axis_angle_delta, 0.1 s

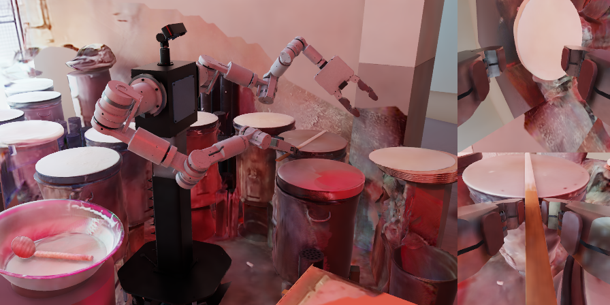R 496 377 823, 30 85 -44, 94 -33 0, 48. L 830 468 1064, 76 4 -64, -64 -3 -77, 101. Camera 897 -1674 1569, -32 88 -34, 94 34 0

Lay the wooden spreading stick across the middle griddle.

right position: -0.1 -1.0 2.3; gripper: 8.5
left position: 0.0 -0.1 -0.4; rotation: 0.92 0.02 -0.39 0.4; gripper: 10.1
